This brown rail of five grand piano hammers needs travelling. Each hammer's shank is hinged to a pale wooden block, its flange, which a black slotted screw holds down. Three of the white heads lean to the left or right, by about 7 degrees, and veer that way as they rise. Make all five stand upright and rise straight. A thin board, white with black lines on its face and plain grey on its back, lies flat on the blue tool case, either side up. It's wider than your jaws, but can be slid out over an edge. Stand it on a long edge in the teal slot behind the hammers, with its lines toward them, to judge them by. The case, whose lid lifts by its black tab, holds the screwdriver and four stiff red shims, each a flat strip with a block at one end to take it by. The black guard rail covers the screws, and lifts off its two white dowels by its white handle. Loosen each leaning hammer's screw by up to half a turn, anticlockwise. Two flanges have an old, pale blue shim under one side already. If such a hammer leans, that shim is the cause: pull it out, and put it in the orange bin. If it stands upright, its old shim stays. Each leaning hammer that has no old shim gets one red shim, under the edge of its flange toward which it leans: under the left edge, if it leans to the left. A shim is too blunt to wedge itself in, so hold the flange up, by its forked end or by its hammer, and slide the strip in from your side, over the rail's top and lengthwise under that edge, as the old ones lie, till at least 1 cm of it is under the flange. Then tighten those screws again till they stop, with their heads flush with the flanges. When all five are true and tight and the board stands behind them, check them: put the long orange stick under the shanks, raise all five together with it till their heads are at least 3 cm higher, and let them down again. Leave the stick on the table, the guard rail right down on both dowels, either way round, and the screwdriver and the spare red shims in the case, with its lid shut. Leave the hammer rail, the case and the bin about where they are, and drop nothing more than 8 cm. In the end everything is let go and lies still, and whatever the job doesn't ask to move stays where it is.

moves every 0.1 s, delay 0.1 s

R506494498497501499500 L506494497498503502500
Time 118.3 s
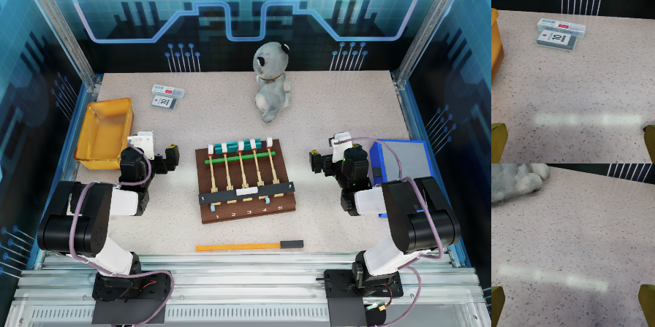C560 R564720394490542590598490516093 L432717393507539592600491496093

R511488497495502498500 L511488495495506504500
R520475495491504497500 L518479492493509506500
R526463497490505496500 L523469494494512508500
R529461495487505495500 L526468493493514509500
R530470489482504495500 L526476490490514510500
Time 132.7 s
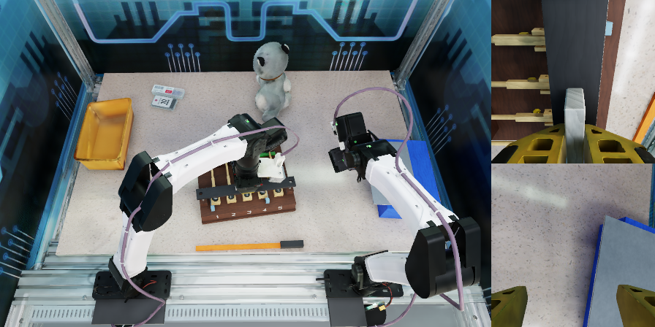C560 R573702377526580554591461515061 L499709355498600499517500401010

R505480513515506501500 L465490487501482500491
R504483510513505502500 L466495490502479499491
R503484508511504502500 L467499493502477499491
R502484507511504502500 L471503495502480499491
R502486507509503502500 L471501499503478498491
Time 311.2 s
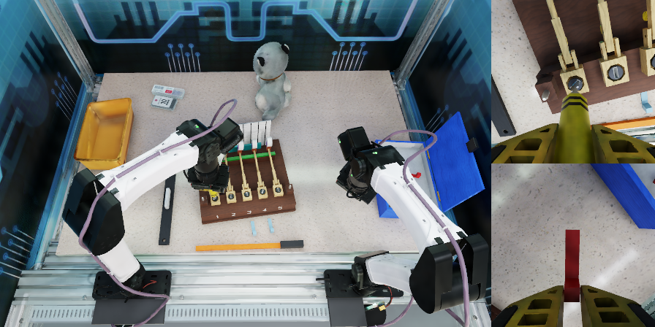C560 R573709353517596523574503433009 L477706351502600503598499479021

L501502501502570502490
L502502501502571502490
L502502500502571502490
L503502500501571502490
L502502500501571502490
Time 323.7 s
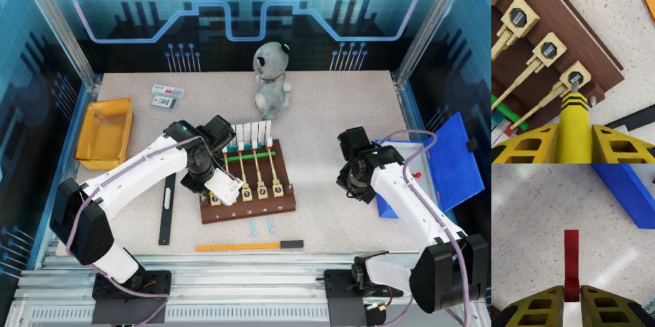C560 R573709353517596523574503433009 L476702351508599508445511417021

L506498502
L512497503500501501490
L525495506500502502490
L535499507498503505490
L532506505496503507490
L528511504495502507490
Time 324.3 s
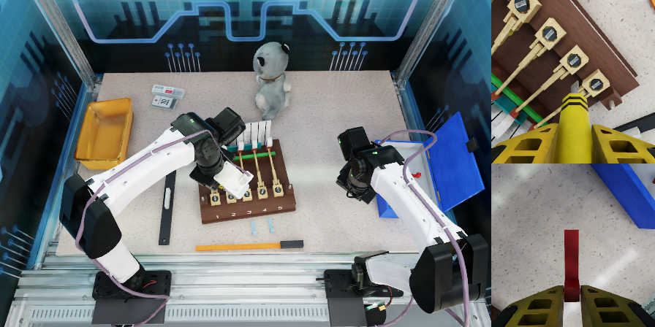C560 R573709353517596523574503433009 L482697354511599510444515418021

L521511503495501507490
L521510503496501506490
L520512502496501505490
L515513500496501506490
L512517499496501506490
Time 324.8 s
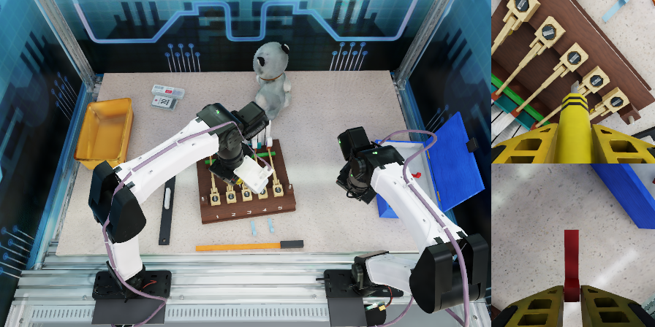C560 R573709353517596523574503433009 L494695357509599508442512419021

L509519498496501506490
L508521498496501505490
L507521499496501505490
L507521499497501505490
L507522498497501505490
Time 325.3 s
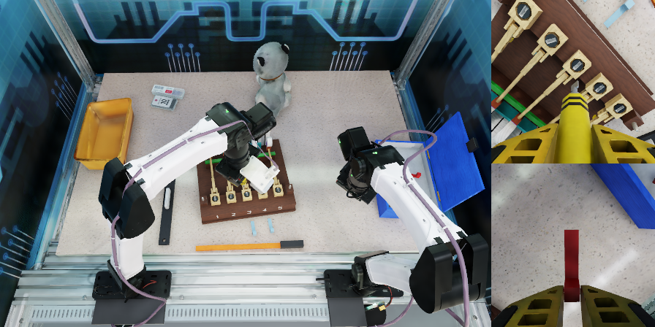C560 R573709353517596523574503433009 L497697357508600506442509419021

L506522498497501504490
L505521499497501504490
L504520500497501504490
L504520500497501504490
L504519500497501504490
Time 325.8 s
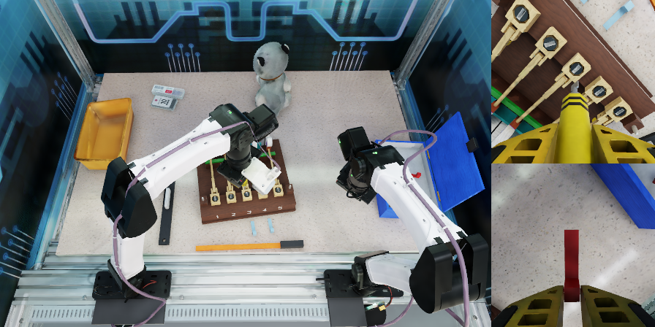C560 R573709353517596523574503433009 L497698356507600505442508419021

L504518500498501503490
L504517500498501503490
L503515499498501503490
L503511500
L501507500
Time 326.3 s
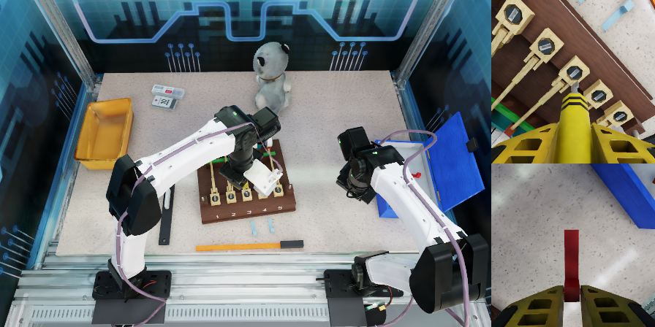C560 R573709353517596523574503433009 L498701356504600503441505419021

L500503500
hold
hold
hold
hold
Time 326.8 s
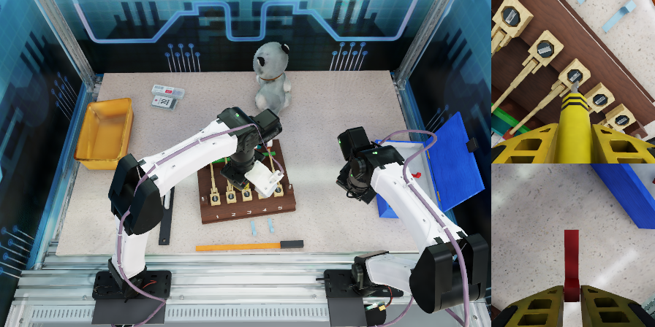C560 R573709353517596523574503433009 L498703356504600502441504419021

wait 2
L500501499
L501504499
L502505499
L503505499
L503503500
L502501501
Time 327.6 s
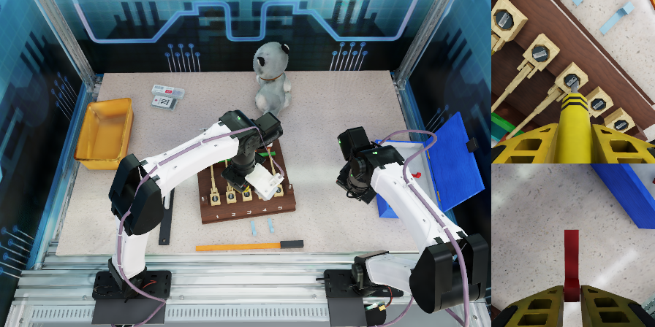C560 R573709353517596523574503433009 L499705355503600502440503420021

L501499502
L501499502
L500499502
L500499502
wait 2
L500500502
L500500503
L500501503
L500503502
L501505502
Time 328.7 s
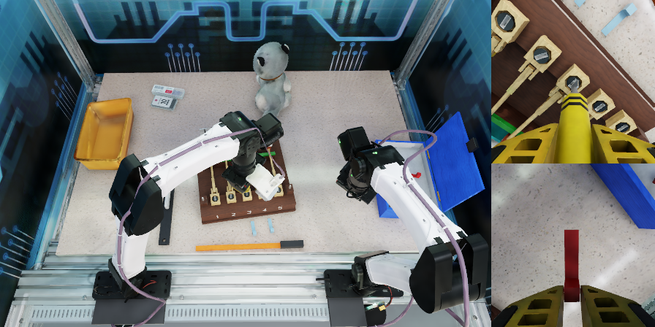C560 R573709353517596523574503433009 L499705356503600502441504420021

L500507501
L499507501
L499506501
L500504501
L499504500
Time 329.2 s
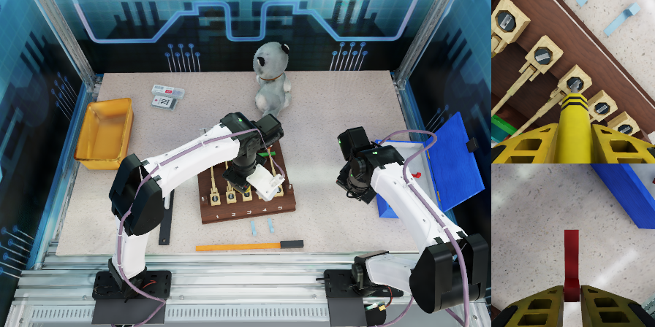C560 R573709353517596523574503433009 L499706356504600503441504420021

L499503501
L499503501
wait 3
L500502499499490500490
L500502499499480499490
L500501499498462499490
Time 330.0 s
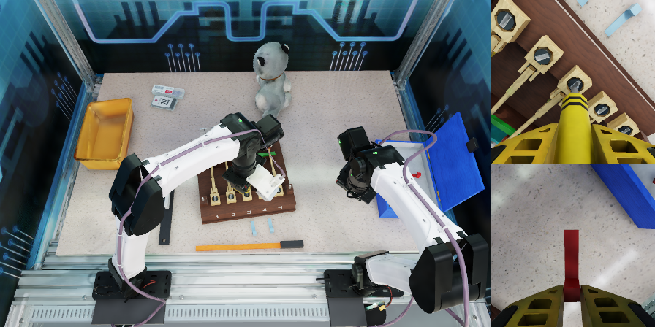C560 R573709353517596523574503433009 L499707356504600503444504417021

L500501500497448498490
L500501500497437498490
L500501500496432498490
L501501500496429498490
L500501500496428498490
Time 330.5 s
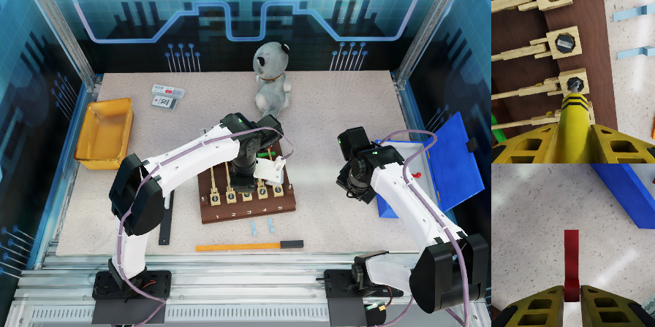C560 R573709353517596523574503433009 L499707356503600503503502400021

L501501501497428497490
L501501501497427498490
L501501501497427498490
L500501500496427498490
L500501501496427498490
